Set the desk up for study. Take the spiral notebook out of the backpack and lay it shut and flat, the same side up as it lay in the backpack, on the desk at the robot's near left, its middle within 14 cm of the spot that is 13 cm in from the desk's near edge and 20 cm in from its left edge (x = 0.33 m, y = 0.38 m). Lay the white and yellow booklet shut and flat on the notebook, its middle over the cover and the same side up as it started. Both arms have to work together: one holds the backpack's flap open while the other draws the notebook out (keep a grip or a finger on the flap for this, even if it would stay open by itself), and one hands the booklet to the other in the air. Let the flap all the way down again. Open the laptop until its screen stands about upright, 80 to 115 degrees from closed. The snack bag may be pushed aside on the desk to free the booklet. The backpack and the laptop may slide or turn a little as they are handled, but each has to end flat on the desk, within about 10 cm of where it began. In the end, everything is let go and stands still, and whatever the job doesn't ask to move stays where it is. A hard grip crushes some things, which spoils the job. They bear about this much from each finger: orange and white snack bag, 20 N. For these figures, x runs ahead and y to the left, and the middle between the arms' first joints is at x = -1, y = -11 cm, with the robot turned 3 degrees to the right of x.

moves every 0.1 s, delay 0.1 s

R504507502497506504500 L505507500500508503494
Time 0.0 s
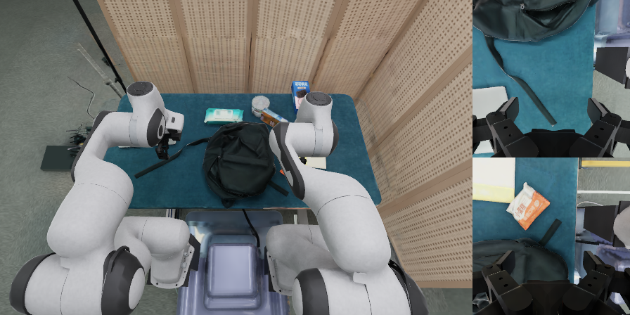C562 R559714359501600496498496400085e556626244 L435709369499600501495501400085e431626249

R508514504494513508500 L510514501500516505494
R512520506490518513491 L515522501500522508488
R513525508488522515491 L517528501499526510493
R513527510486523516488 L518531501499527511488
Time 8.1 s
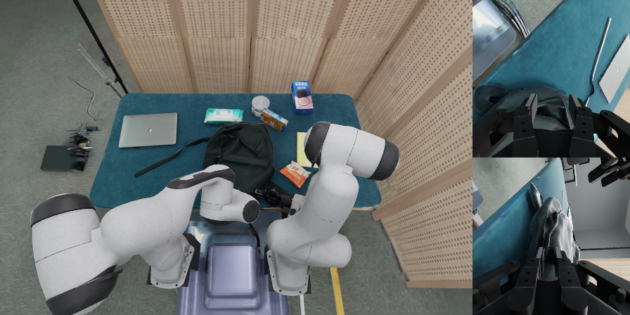C562 R525768345410525536486406530013e572632323 L475747339455576547440436548041e426621263

R504458498477501512490
R504454501479503514490
R505451506480505515490 Le497499504
R506450509480506516490 Le497499505
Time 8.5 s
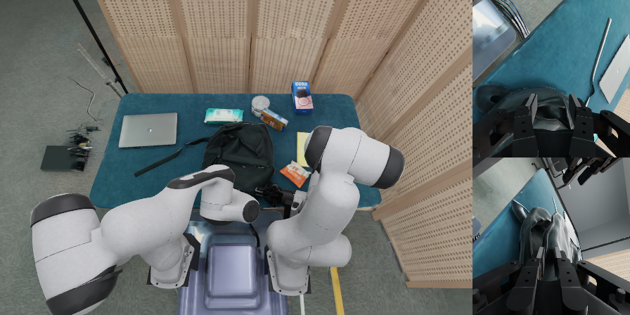C562 R525760345408521532498414550011e570628316 L475747339455576547440436548041e426621263

R507451512480507515490
R508452514480508515490
R508455516479508513490 L508505505500509501500
R509457518478507511491 L514510510501516502500
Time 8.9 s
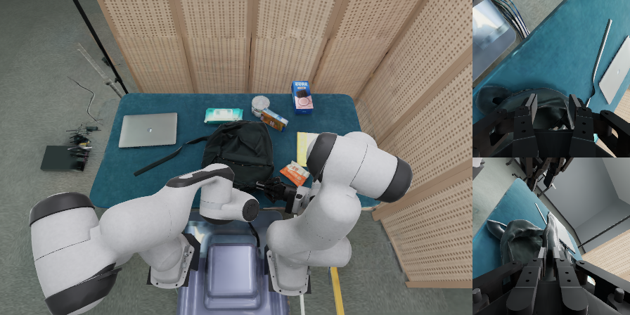C562 R525750349407514535514427566009e569624307 L475747340456576547441435549041e425621264

R509460519476505509491 L520516514500522502500
R510463520475504507492 L522521514499524503500
R509468520475502505493 L523525515497524504500
R509473520474501504493 L523527516496523504500
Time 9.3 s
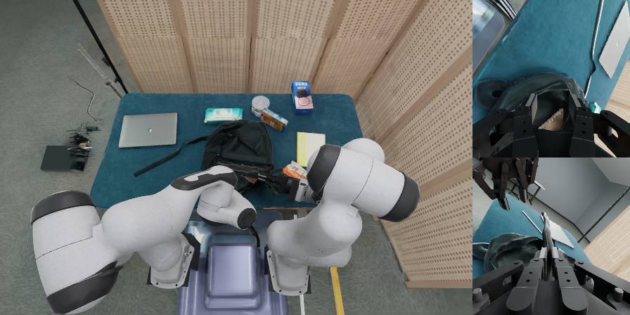C562 R527741356408513537525446580006e567620297 L481748345467572561457431559041e427620266

R508477520474499503494 L524528516496523504500
R507480519474498502494 L525529515496523504500
R506486512481497501494 L527528514497523503500
R505492504488497499494 L530528514497522503500
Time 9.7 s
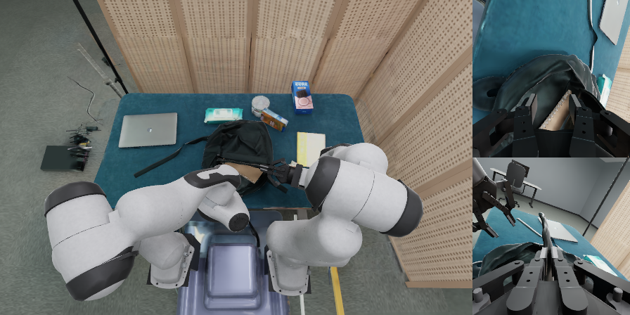C562 R528735363408516535529467590006e565619291 L485753351480570568478429567041e433619271

R504495498493497498494 L525524509496514501500
R503497494496497498494 L525523508495513501500
R503498494497497497495 L525522508495513500500
R503498493497497497495 L524521508496513500500
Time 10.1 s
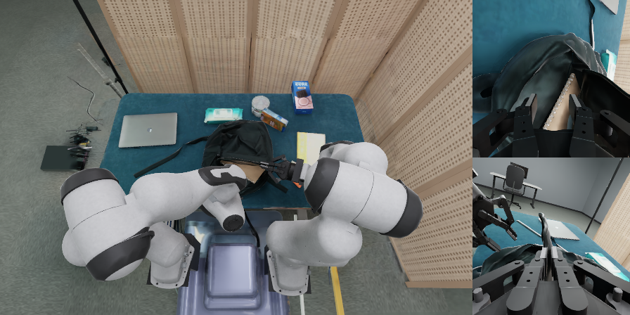C562 R528735364407516534528470591005e564619290 L490756354490569571494428569041e439618278

R503498493497497498495 L518519505496508499500
R503498494498498498495 L516519504495506499500
R502498495 L516518503495505498500
R501498496 L516517504495506498500
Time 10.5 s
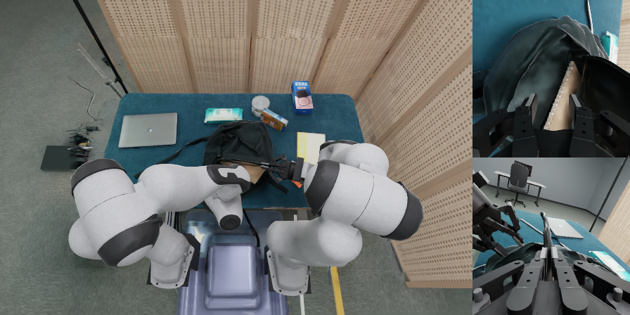C562 R529734364407520531525472593006e564619289 L493758356497569572503428569041e442618283

R500498496 L515517505495506498500
R499499497 L514517505495506499500
R499499497 L513518505495505499500
R499499498 L511517504495503498500
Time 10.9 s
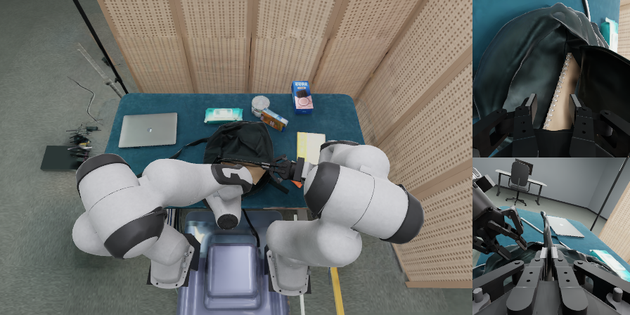C562 R530734363407520531525472593006e564618287 L496759358502568573510427568041e443619286

R499499499 L509515502495501498500
R499499499 L507514501494499498500
R499499500 L506512500495498498500
R499499500 L506511500495498498500
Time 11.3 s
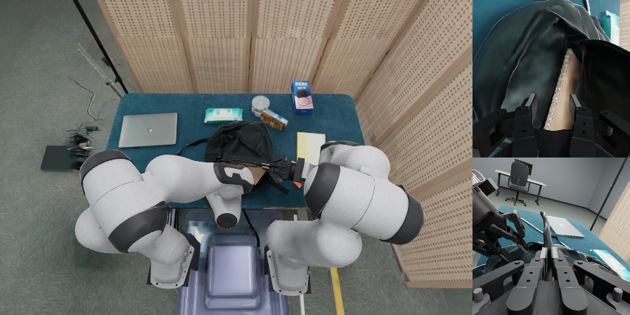C562 R530734363407520531525473593006e564618287 L497760358504569573512428568041e444619289

R499498500 L505511500495498498500
R499498500 L505511500495498498500
R499498500 L504509500496499498500
R499498500 L503506500
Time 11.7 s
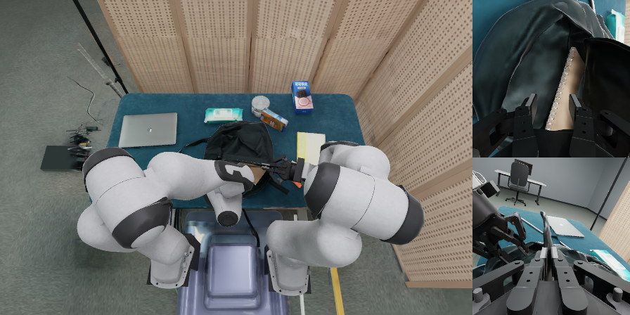C562 R529734363407520531526473593006e564618287 L498763358504571570510430571041e445619291

R499498500 L502503499
R499498500
R499498500 L500497499
R499499500 L500496499
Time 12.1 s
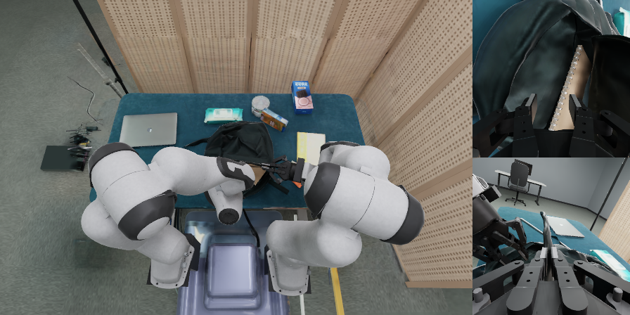C562 R529734363407520531526473593006e564618287 L498764358504573568509432572041e447620294

L500496499
L499496499
L499496499
L499496499
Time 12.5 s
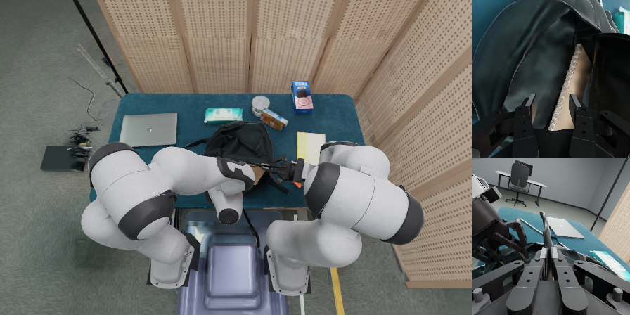C562 R529734362407519531525472593006e564618287 L498764358504573569509431572041e446619293

L499496499
L499496499
L499496499
L499497499
L498499498
L498500498
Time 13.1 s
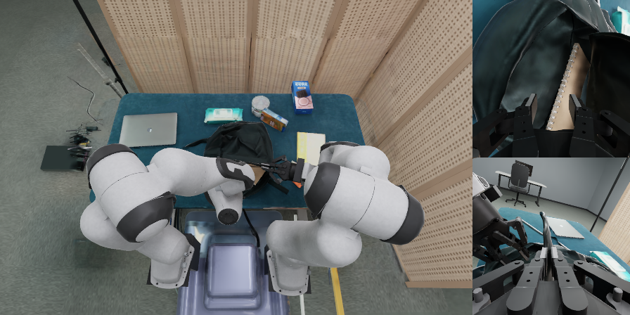C562 R529734362407519531525472593006e564618287 L498763359504572569509431572041e446619292

hold
hold
hold
hold
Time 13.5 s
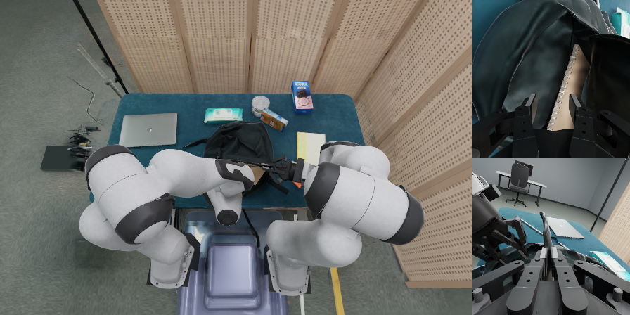C562 R529734362407519531525472593006e564618287 L498763358504572569509431571041e446619292

hold
L504503505501507500500
L507506510501514500500
L509509514501519500500
L508514518500521500500
L509519522499521501500
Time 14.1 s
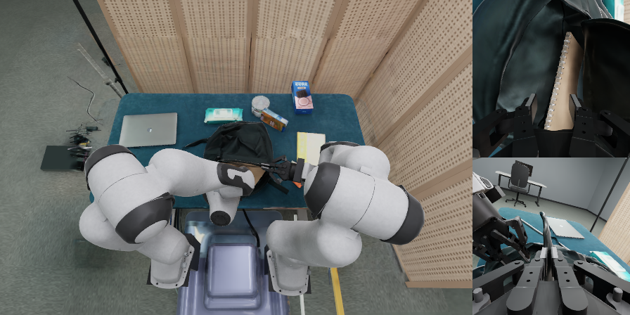C562 R529734362407519531525472593006e564618287 L501762360519568571522427565041e446619293

L511524525498521501500
L514532529497518502500
L516538532497515502500
L514537529496508502500
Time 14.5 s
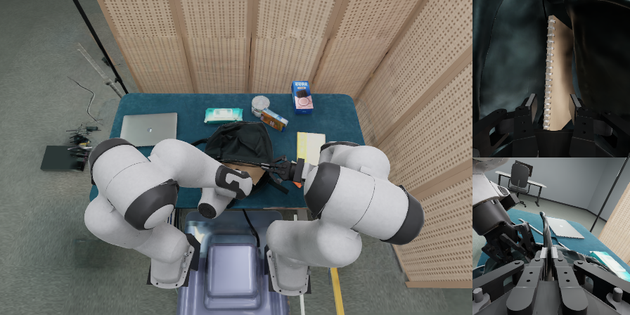C562 R529734362407519531525472593006e564618287 L504765365534567566536426557041e447621301

L512534526497503501500
L508527519497501501500
L505520514
L501514511
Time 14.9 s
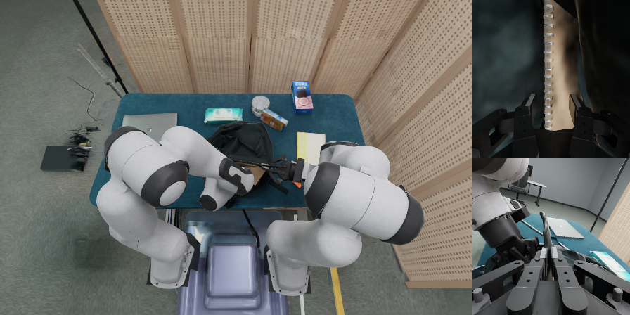C562 R529734362407519531525472593006e564618287 L507771369536569563538427558041e450624310

L499511511
L498509510500499501460
L497509510500499501460
L498509509500499501463
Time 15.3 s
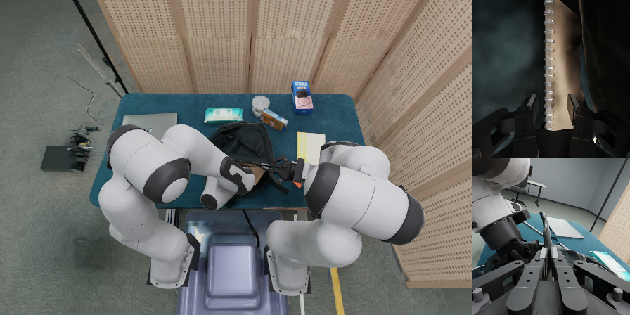C562 R529734363407519531525472593006e564618287 L507772370536569563537427558022e451625312

L498509507500500502478
L499508505499500502481
L499508504499500501481
L499508503499500501481
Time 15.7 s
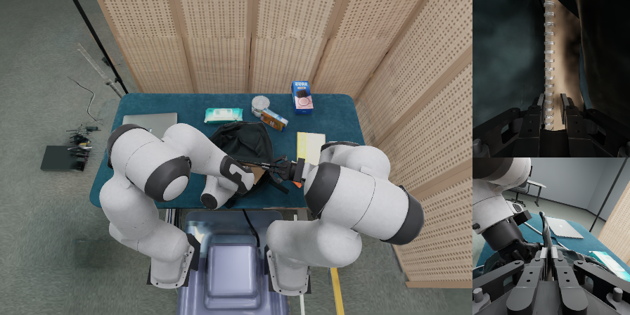C562 R529734363407519532526472592006e564618287 L507772371536568563538427557019e451625312

L499508503
L499508502
L499508502
L499508502
L499503494499491501490
L500497487499484501490
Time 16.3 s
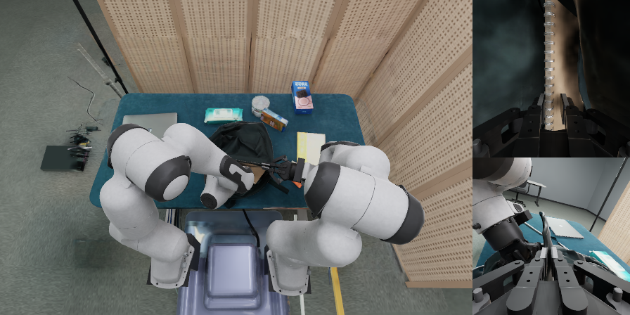C562 R529734363407519532526472593005e564618287 L507772371536568564537427557019e451625312

L501492479500477501490
L502486472500474500490
L501479464501474498490
L499473458501476498490
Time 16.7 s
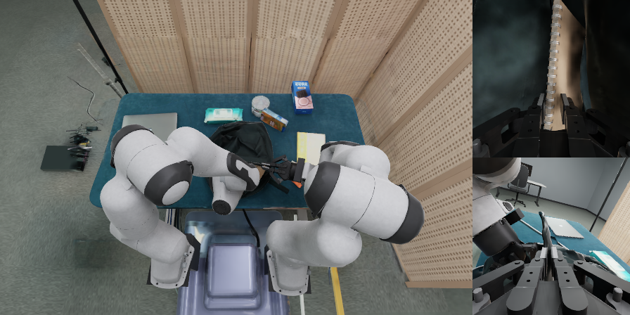C562 R530734363407519531526472593005e564618288 L509771368519568570524427564018e453624309

L493469454501482498490
L487467451501487499490
L481465452501492499490
L477463453501494499490
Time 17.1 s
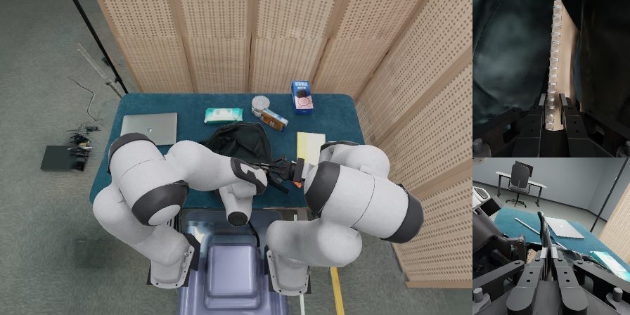C562 R529734363407519531525472593005e564618288 L511763359509568573514426566015e450621297

L474456458500494499485
L472448463499493498487
L468439471497489498487
L464432478495484497488
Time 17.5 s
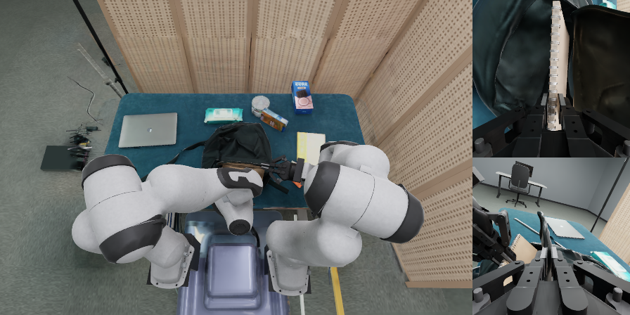C562 R529734363407519531525472593005e564618288 L506752351501569572511428569010e439619279

L458440483495480496490
L455450486495478495491
L452465488497477495492
L453478488497476496492
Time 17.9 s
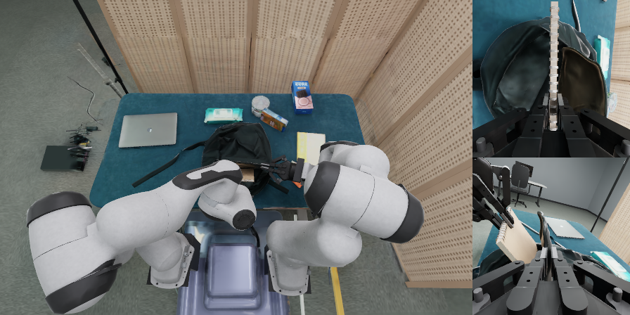C562 R529734363407519531525472593005e564618288 L495737349486574566494433574009e422621263

L454488490498475496492
L456492492499475497492
L458493496500474497492
L458492499502473497492
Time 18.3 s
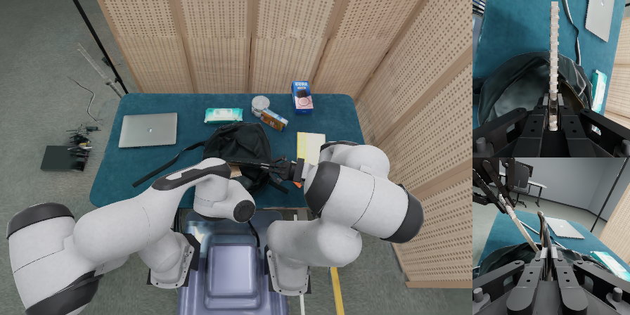C562 R529734363407519531525472593005e564618288 L483735348471575560477434572009e416624260

L457491502504472498491
L455490506505471498491e497503492
L451489508506470499491e499503492
L448490508506470500491
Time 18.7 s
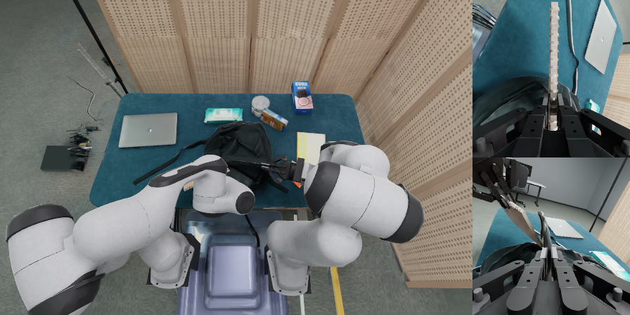C562 R529734363407519532526472592005e564618288 L471735350457573552462432563009e416624259

L460491505505476500491
R499499498 L459494504505478501492
R499498498 L460497502504480500492
R499498498 L463499501504482500492
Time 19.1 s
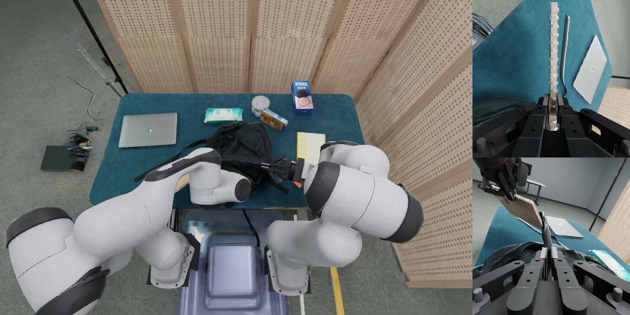C562 R529735363407520532526472592005e564618288 L458733352444570544451429550009e418624258

R499498498 L458501501504482501492
R499498498 L457502500505482502492
R499498498 L457503500505483502492
R499498498 L468503499504488502492
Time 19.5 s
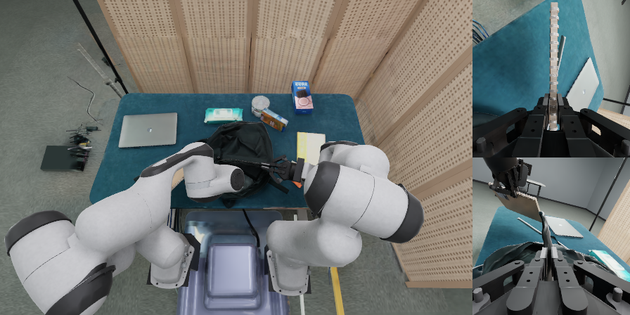C562 R529735363407520532526472592005e564618288 L447733354435568535444427540009e420623258

R499498498 L473503499504489501492e499499502
R499498498 L477502499504491501492e498499503
R499498498 L479502498504491501492
R499498499 L481502498503492501492
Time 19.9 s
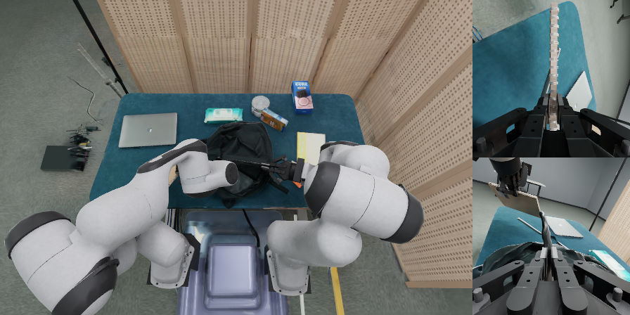C562 R529735363407519532526472592005e564618288 L439734354431566530442425533009e421623258

R499498499 L483502498503493501492
L485502498503494501492
L486502498503494501492
L487501498503495501492
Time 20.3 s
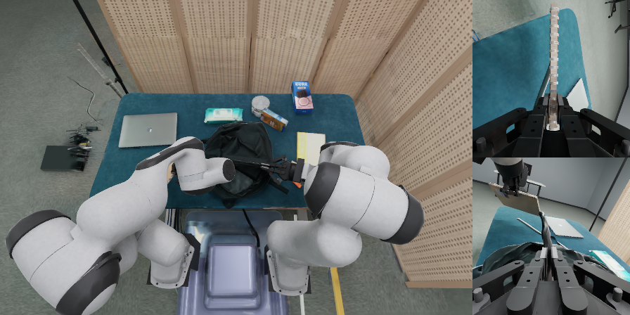C562 R529734363407519532526472592005e564618287 L435734355429566526441425529009e422623259

L487501498503495501492
L489501498503496501492
L492501497503496501492
L495501497503497500492e495500501
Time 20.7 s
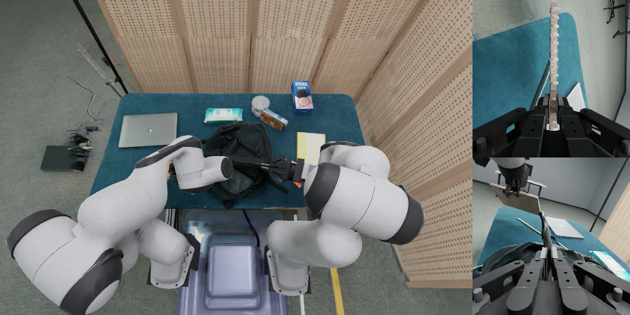C562 R529734363407519531525472592005e564618287 L433734355428565524441424527009e423622260

L497500497502498500492e494501500
L498500497
L500500497
L501500497
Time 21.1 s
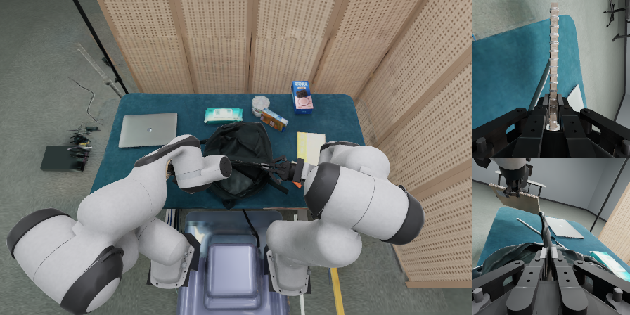C562 R529734363407519531525472593005e564618287 L431734355427565523440424526009e423622260

L502500497
L501500497
hold
hold
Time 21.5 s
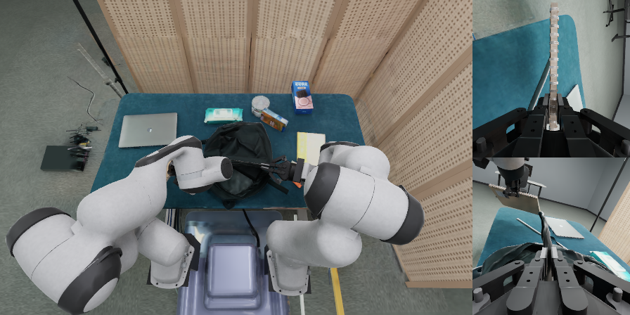C562 R529734363407519531526472593005e564618287 L432734354427564524441423525009e422622261

hold
hold
hold
hold
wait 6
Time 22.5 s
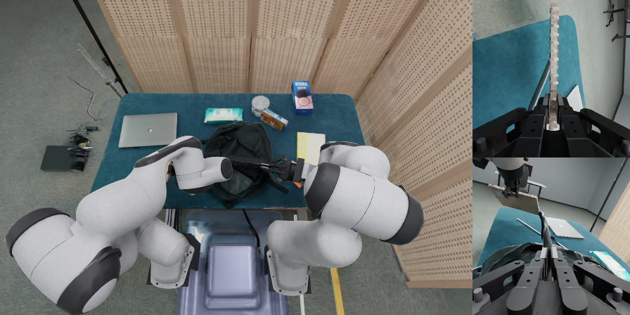C562 R529734363407519531526472593005e564618287 L432734354427564524440423524009e422622260

hold
hold
hold
hold
